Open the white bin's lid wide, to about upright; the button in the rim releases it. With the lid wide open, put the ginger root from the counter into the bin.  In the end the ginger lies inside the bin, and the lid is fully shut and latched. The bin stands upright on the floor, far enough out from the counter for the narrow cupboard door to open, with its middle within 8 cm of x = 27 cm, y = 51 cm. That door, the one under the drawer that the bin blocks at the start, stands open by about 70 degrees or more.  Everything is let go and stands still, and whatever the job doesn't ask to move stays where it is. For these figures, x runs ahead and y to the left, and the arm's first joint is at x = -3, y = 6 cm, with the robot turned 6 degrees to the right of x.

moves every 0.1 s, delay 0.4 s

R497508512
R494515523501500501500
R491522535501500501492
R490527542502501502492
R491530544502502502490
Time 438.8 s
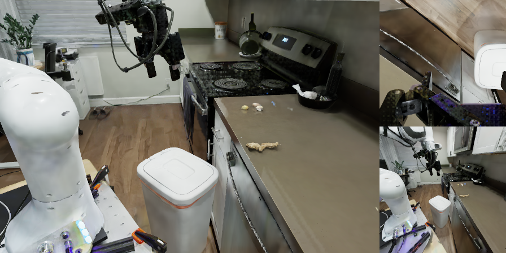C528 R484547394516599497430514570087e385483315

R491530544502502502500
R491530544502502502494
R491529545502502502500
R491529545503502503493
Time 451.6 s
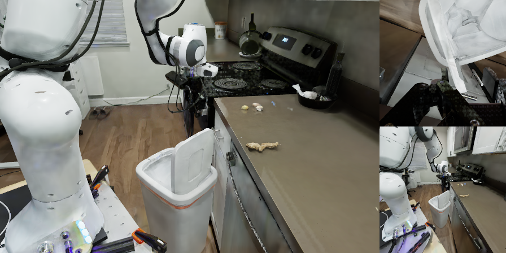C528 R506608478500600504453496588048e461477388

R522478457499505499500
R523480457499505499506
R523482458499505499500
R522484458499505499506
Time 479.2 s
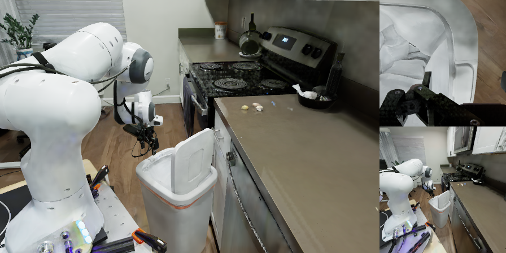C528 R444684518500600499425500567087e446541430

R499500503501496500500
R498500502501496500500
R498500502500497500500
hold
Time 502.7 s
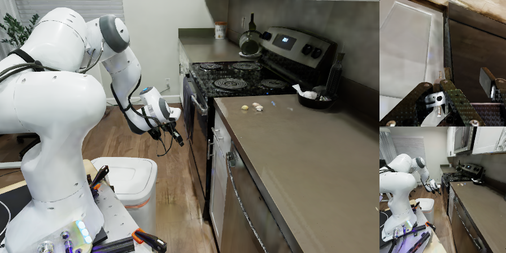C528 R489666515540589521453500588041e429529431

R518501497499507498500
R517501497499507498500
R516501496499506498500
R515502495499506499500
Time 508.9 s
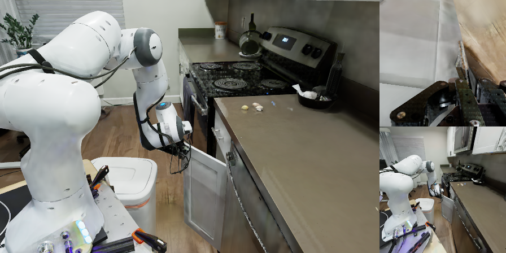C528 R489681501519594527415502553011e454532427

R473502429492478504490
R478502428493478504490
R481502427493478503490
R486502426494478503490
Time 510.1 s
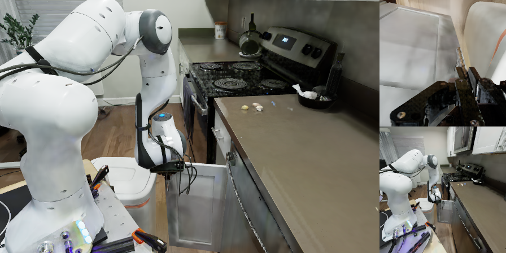C528 R475681462499598520400500493011e462521422

R491495491500497502507
R492495493
R495495495
R498495498e498497500
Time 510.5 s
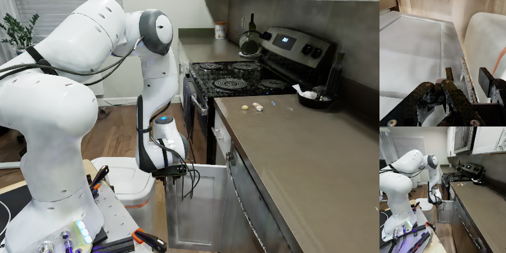C528 R477683456499599517400501491042e463522422

R500495500e497497500
R501496501
R500497502
R499499502
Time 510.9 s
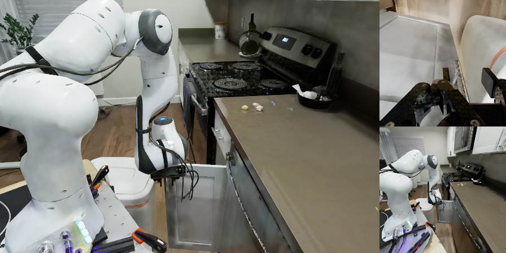C528 R474683454498599517401500487045e462521422

R499479500498501499500
R500459498495501499500
R502441496493501498500e526431453
R505427495491501498500
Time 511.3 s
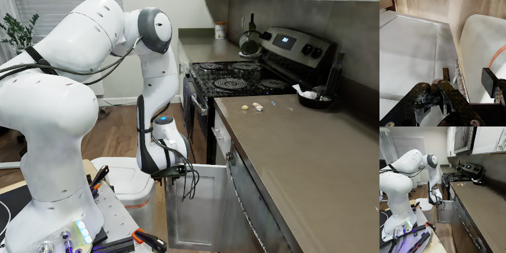C528 R474681454497598517401499488045e462519421

R508420493491501498500
R509418489491500498500e523423421
R508440485493498499500e508446445
R502465484495498500500
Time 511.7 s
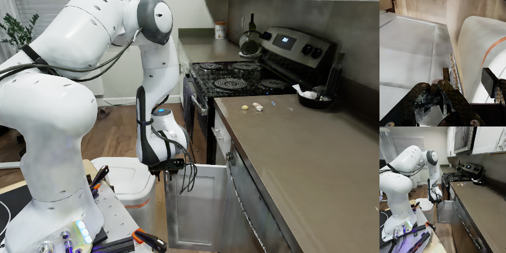C528 R472673455497599514401499488045e464511416

R496486487496498500500
R495498492497499501500
R498501496
hold
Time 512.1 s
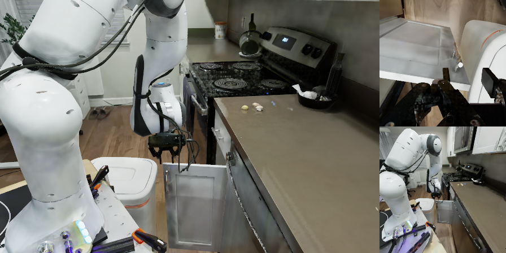C528 R476652455500600508400501490045e473492398

R502500501
R503500502
R503500502
R504500502
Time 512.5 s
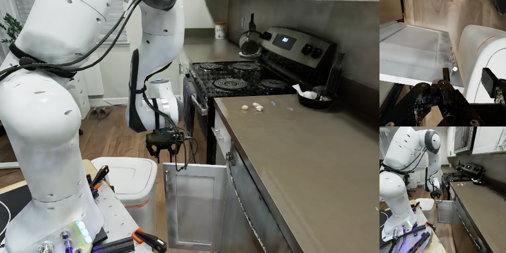C528 R474650452500600506401500489045e471489395

R503500502
R502500502
hold
hold
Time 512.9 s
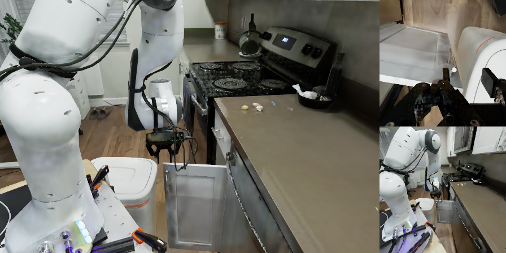C528 R474650452499600505401500489045e471489395

hold
hold
hold
hold
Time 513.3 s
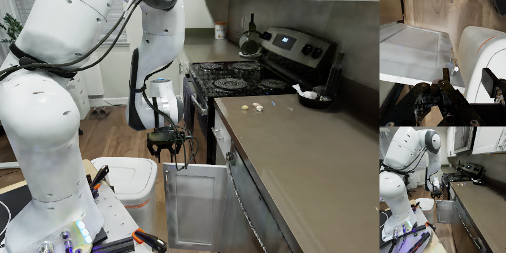C528 R475650452499600505401500489045e472489395

hold
hold
hold
hold
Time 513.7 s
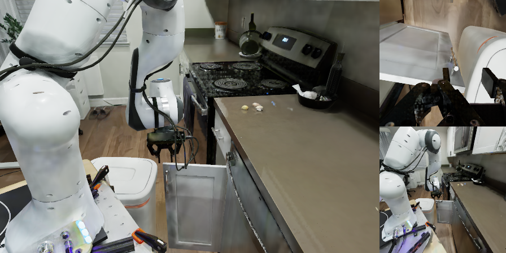C528 R475650452499600505401500489045e472489395

hold
hold
hold
hold
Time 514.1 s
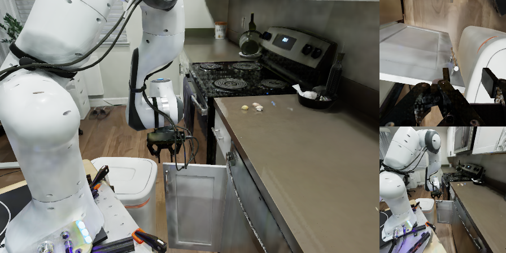C528 R475650452499600505401500489045e472489395

hold
hold
hold
hold
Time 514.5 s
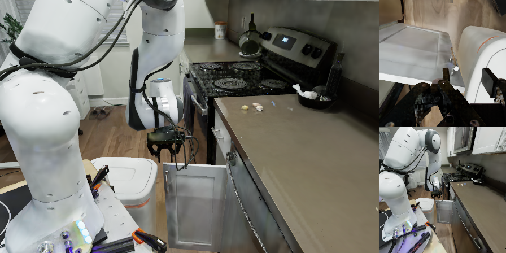C528 R475650452499600505401500489045e472489395

done
